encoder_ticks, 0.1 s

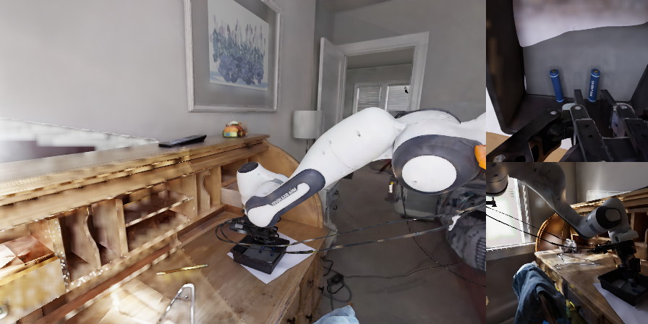R joints 29 53 -24 -78 -3 132 83, 748 86 45, 12 -33 -94, 91 42 -4, 23. Camera 165 670 537, 75 -63 -21, -64 -77 -1
2379,2656,1777,1162,2019,3549,2988,23

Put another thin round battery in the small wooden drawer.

2357,2689,1790,1182,2031,3589,2974,23
